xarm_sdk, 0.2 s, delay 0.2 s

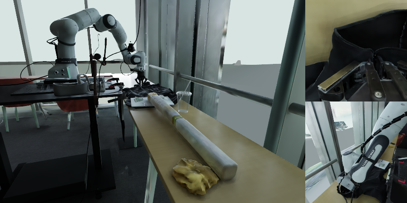R 587 328 42, -1 1 -100, 100 4 -1, 13. Camera 258 -1316 372, 25 93 -28, 96 -26 0
arm.set_servo_cartesian([586.5, 327.6, 41.5, -179.5, -0.7, 92.5])
arm.set_gripper_position(127)

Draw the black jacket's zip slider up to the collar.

arm.set_servo_cartesian([591.7, 349.0, 50.2, -179.8, -0.1, 90.5])
arm.set_gripper_position(0)
